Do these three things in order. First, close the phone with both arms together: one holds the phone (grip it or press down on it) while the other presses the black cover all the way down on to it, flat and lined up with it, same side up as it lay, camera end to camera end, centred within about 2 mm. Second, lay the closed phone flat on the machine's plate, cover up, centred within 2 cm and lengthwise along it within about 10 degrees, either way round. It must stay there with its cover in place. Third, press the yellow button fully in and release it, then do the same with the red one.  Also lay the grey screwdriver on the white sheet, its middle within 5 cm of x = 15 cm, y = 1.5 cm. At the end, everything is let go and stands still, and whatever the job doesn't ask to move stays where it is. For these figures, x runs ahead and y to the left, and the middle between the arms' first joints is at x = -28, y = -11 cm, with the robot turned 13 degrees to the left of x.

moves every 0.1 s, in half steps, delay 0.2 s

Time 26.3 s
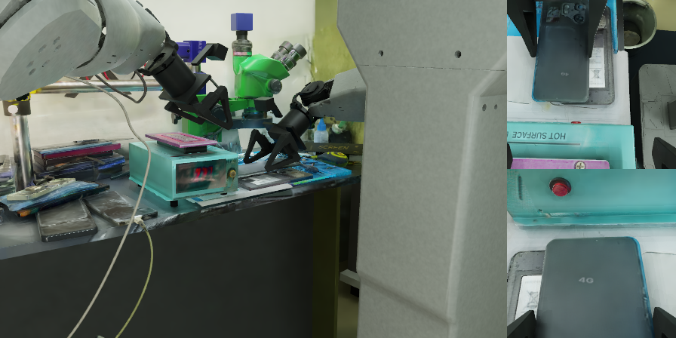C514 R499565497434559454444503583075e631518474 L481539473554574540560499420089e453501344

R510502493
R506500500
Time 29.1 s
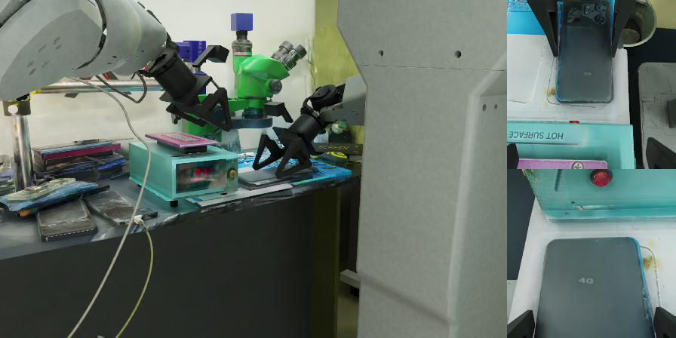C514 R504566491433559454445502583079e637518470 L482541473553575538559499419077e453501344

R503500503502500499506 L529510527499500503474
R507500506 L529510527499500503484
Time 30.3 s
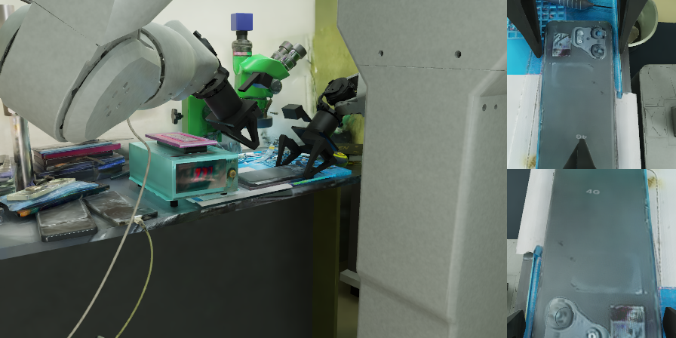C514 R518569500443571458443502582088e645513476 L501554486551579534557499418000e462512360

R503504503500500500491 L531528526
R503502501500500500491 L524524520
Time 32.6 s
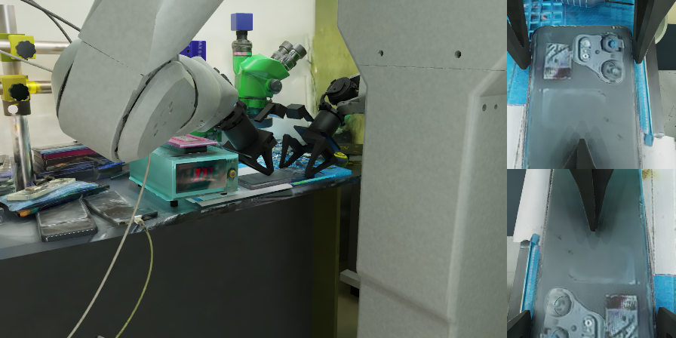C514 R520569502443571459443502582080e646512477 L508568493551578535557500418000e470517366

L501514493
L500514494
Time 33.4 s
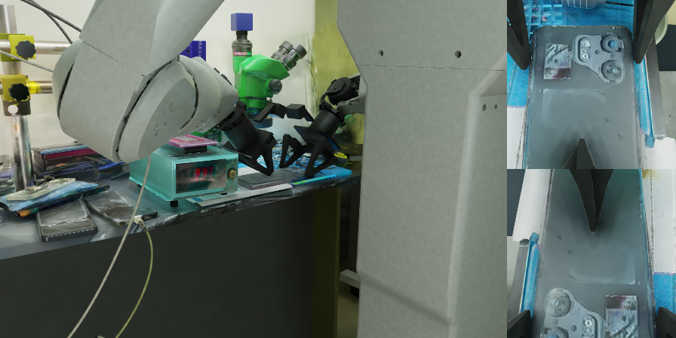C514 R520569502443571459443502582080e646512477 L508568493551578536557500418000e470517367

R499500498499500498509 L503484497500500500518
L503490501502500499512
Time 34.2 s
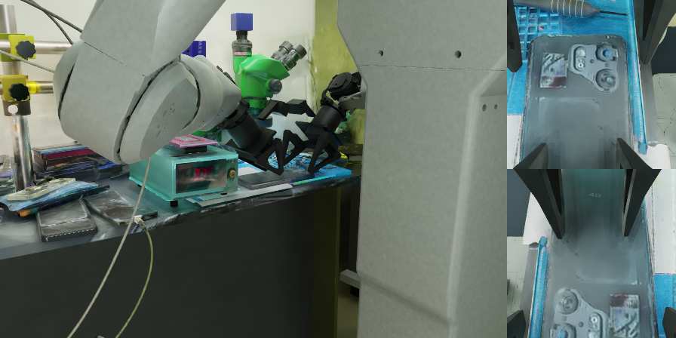C514 R521566502443571459443502582088e648511477 L509567493552577537556501417048e470517366

R525488503500540500500 L508498503506500498529
R525492492497538499500 L509498501503500497520
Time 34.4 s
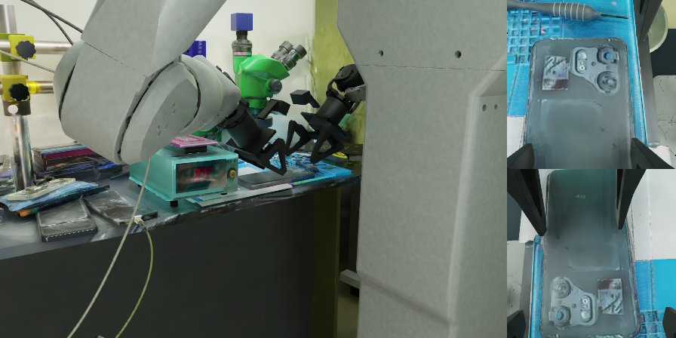C514 R523561507437571469456500590088e653510474 L509567494552576539557503418071e471518366

R524492496497538499500 L504498500501500497511
R520486502498540501500
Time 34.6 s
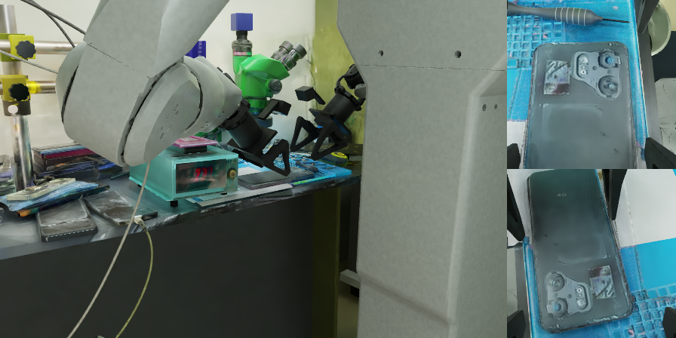C514 R526561507434572478469501595088e657510468 L510567494553575539556503418089e471518365

R511492495498524501500
R503500488498506501500
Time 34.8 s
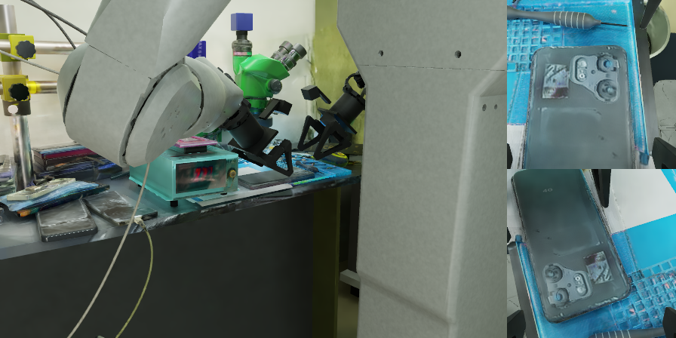C514 R528559508432572485479500598088e659511464 L511566494553575539556503418089e471518365

R498500494
R499496507
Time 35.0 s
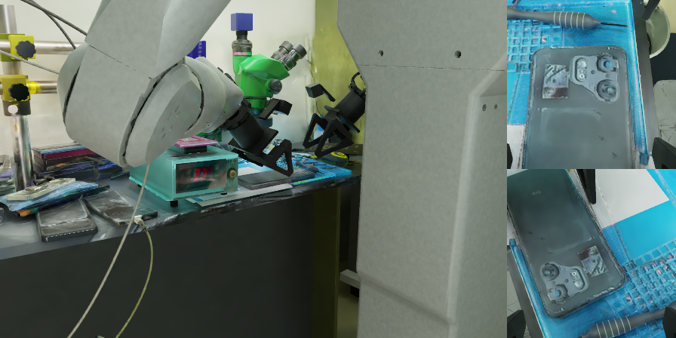C514 R529560506431572489486501599088e661511459 L511566494553575539557503418089e471518365

R499496507
R497494508
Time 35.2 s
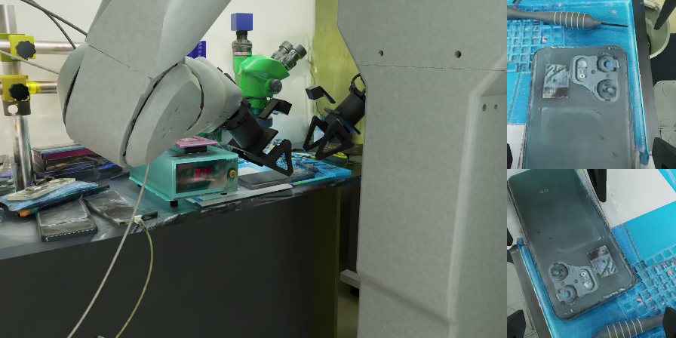C514 R529560506431572489485501599088e661511459 L511566494553575539557503418089e471518365

R498496505
R499498503
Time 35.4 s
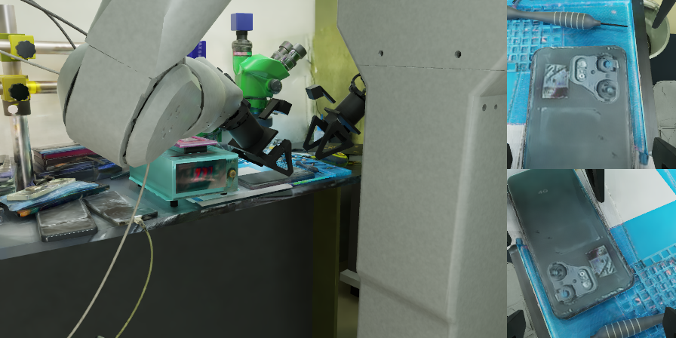C514 R529559506431572489486501599088e661511459 L511566494553575539557503418089e471518365

hold
hold
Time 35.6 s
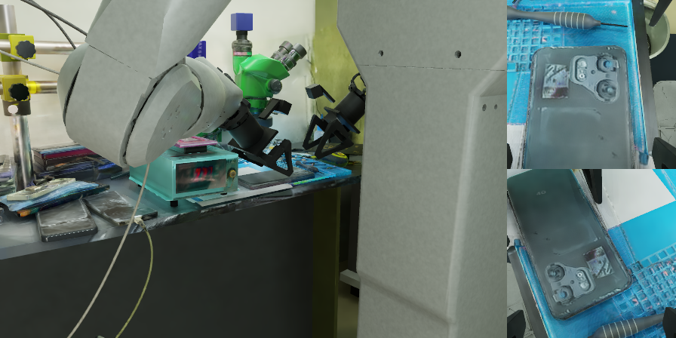C514 R529559507431572489486501599088e661511459 L511566494553575539557503418089e471518365

hold
R503500503500512500500 L508506508
R506500504500524500500 L514510518500504500500
R509502496498528501493 L513514516
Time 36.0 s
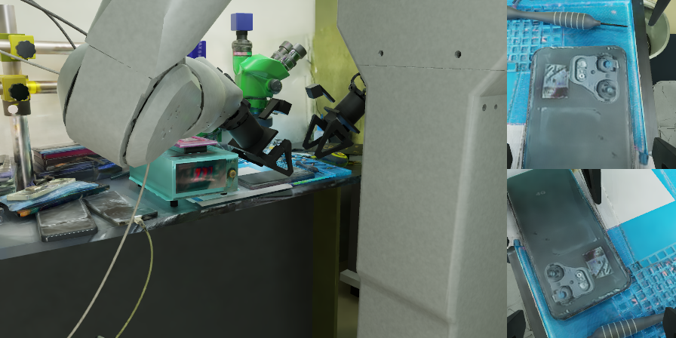C514 R529559508431572491487500599088e661512458 L511566494553575540557503418089e472518365

R511508485496526500493 L507518510
R511506489497526499491 L498516505
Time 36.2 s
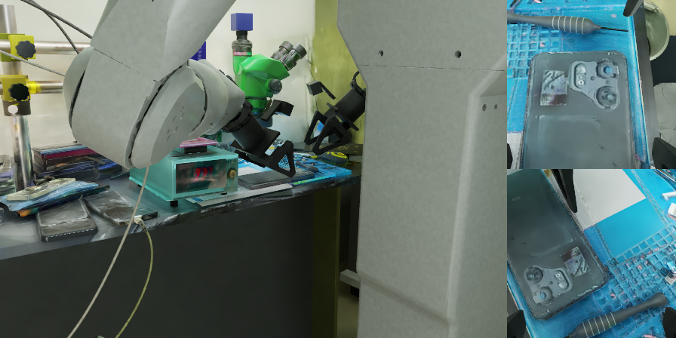C514 R530558511430571499497498600087e660513454 L513568495554574539556503417089e472519366

R510502498500526500500 L497516503
R507500497498526501494 L496510502501500502494
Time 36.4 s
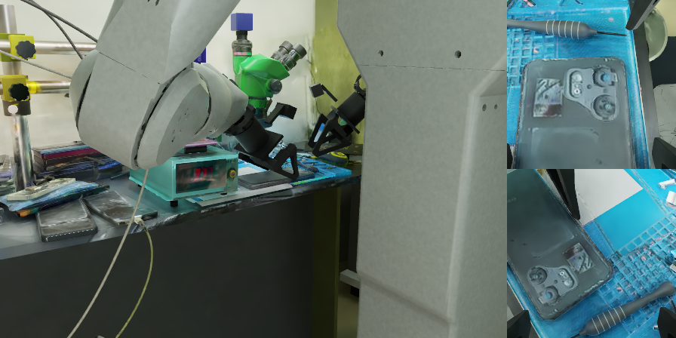C514 R531559509430572505506500600081e660514448 L514569495555574539555503417089e473519367

R508502494498528501500 L494508500498498501494
R508504492498528501493 L496506500498500501479
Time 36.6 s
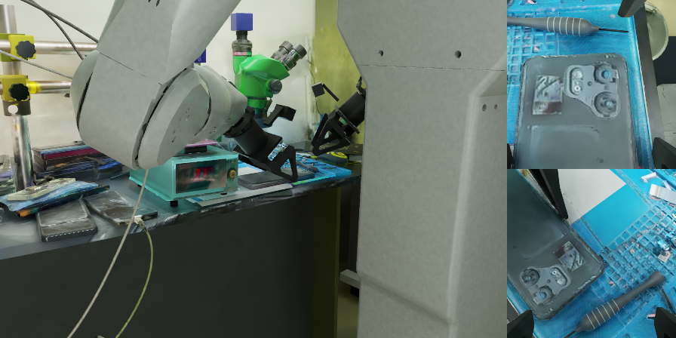C514 R532558510431572512516499599077e659515442 L513570496555574539555503416088e473519368

R508504492498526501495 L497506499498500501483
R509502496498526501493 L498506496498500501487
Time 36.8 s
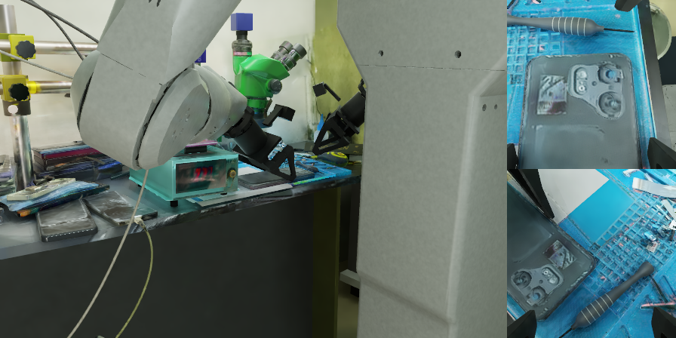C514 R533558511433571519526499597073e657517436 L513570497555574540555504417081e473519368

R510500498498528501500 L498506496498500501487
R507502497498528501494 L497496499498500501487
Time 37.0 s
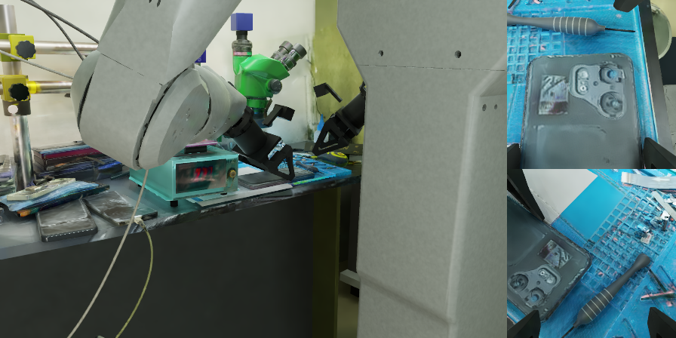C514 R534559511434571525535499594068e654518429 L513570497555573540555504417078e473519368

R507502495498528501500 L497486499
R507502497500528500494 L499470498
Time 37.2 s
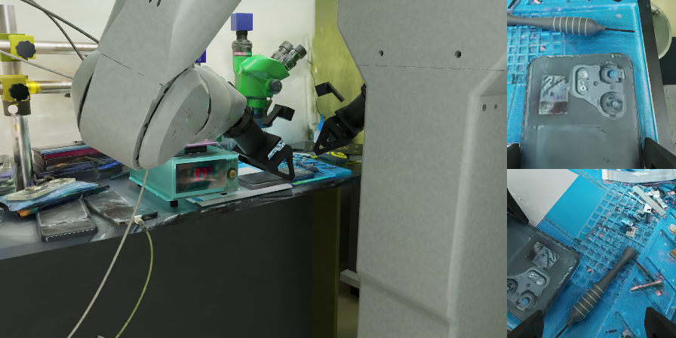C514 R535558512437571532544499590064e651519423 L513570497555573540555504417078e473519368

R510500498500528500500 L499458498
R509502496498528501493 L500422494503488501490
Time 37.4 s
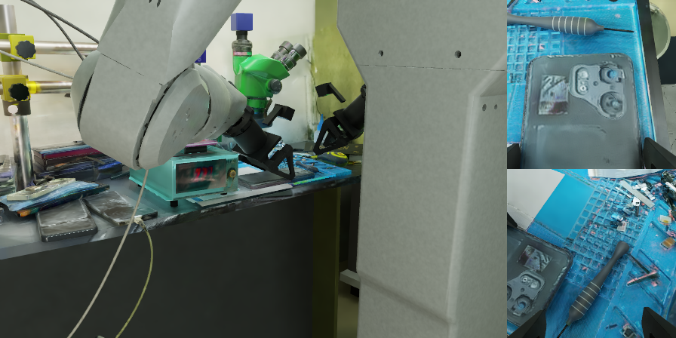C514 R536559512442571540555499583060e646520415 L513569496554575538556502417078e473519368

R510502498498528501495 L494392492504476500490
R508502499500528500493 L495376489506472500490
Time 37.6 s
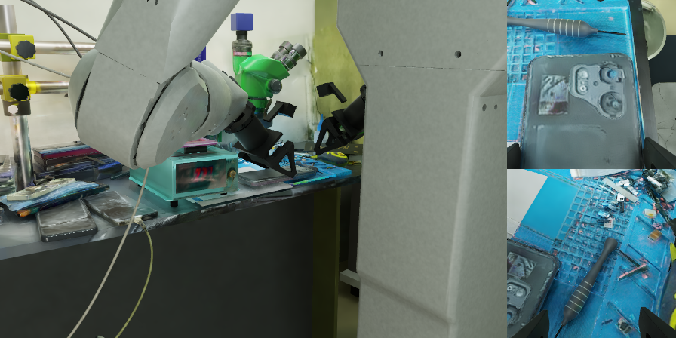C514 R537559513446571545563499578055e641520409 L513564495553576539558501419078e473519366

R508500499500526500500 L504388479501474497490
R508500499499528503494 L507408482501482497490
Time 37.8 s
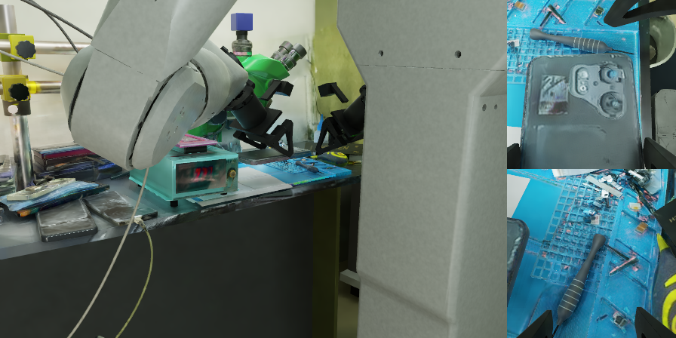C514 R538559513450571549569498573052e637520404 L511554495548575545565503424078e473518364

R510500502501528502500 L507424491504492498490
R506502498500516500500e475496476 L504458498
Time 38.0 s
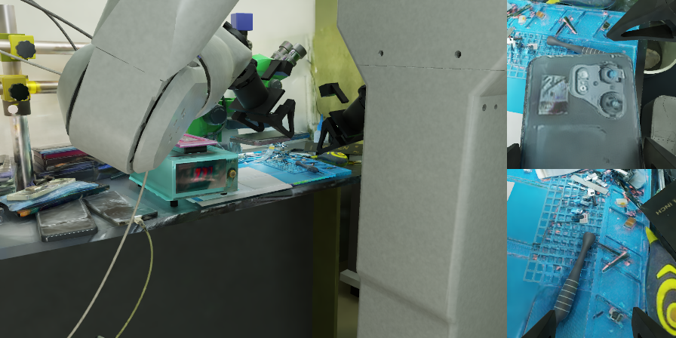C514 R540559513456571555577498564047e630519397 L511543492544576548572502431078e473518361

R498502494e498498496 L499476503e506502500
L499488503
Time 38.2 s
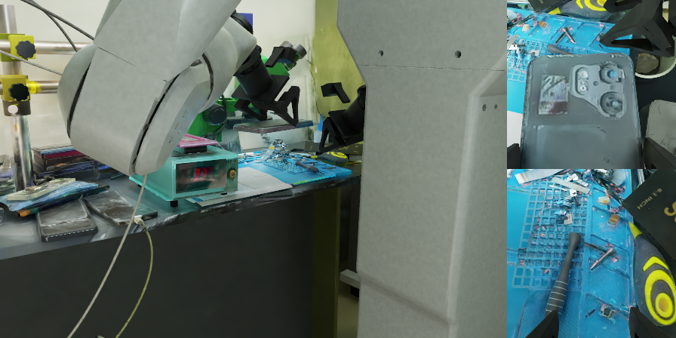C514 R540559514459570558581498559045e627519394 L512540492544575549573502432078e474518360

R505502502 L499490503
R503500501 L505490502
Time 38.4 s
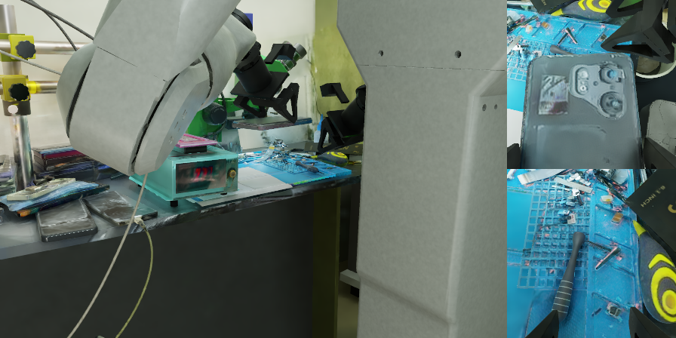C514 R540559513459571558581499558045e626519394 L511539492543576549573503432078e474518360

L508490503
L505490502
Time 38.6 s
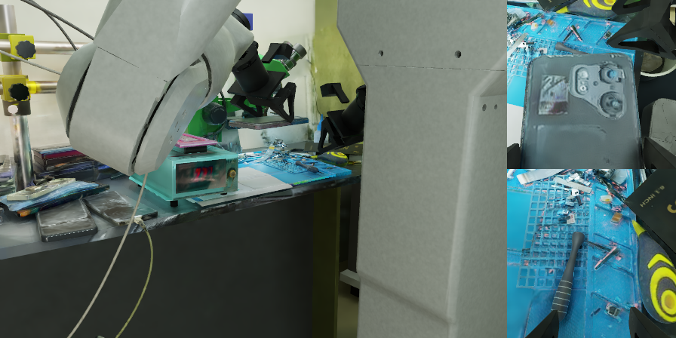C514 R540559513459571558581499558045e627519394 L510539492542576549574503432078e474518360

L504492500
L503496501
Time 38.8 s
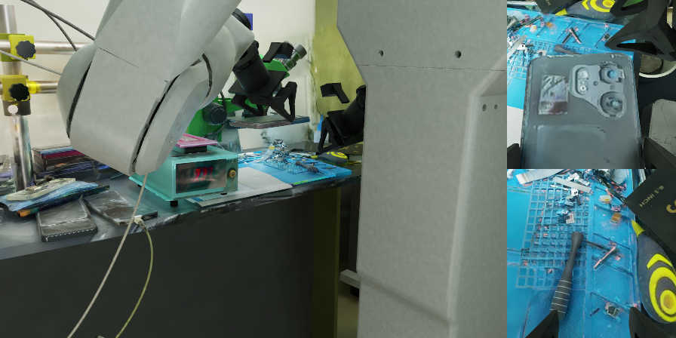C514 R540559513459571558581499558045e627519394 L511538492543575550573503432078e474518360

L500500500
hold
